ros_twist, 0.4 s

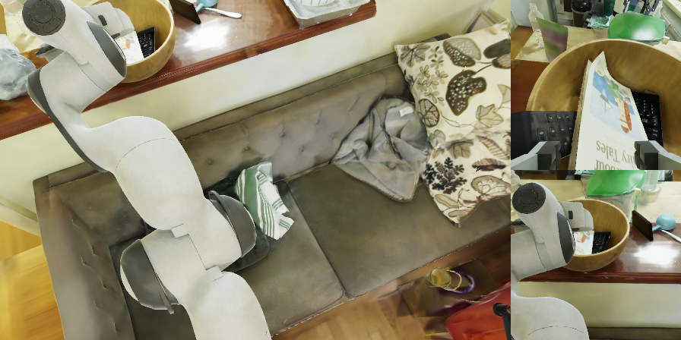R 683 478 919, 56 22 -80, 53 -84 14, 55. Camera 115 19 1526, 42 5 -91, 13 -99 0

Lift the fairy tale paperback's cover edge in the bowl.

twist: {linear: {x: 0.000, y: -0.001, z: -0.001}, angular: {x: 0.00, y: -0.01, z: 0.00}}
gripper: {position: 0.056}
